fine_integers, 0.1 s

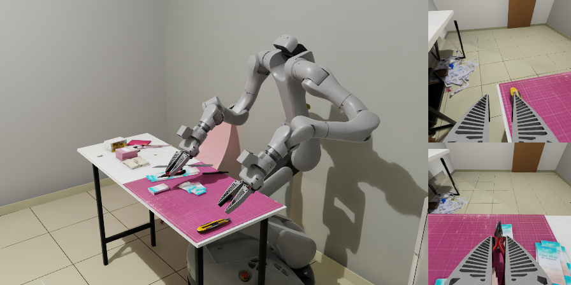R 577 34 87, 71 23 -67, 31 -95 0, 25. L 486 467 119, 74 6 -66, 9 -100 0, 47. Camera 982 1679 841, -33 -88 -34, -94 35 0
57708,3445,8680,-27224,-4355,-12200,2461,48616,46705,11861,-28327,-1252,-12722,4720

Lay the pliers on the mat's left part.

56022,6977,8053,-27041,-4791,-11953,0,48618,46690,11862,-28333,-1247,-12713,4802
